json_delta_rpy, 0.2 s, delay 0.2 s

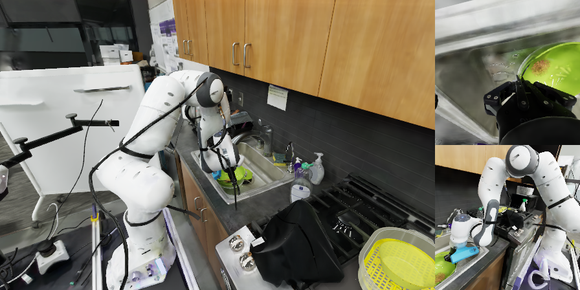R 493 284 77, 22 3 -98, 25 96 9, 4. Camera 3 -517 834, 39 79 -48, 88 -47 -5

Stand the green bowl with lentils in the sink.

{"arm": {"position": {"x": 1.2, "y": 0.1, "z": 0.3}}}
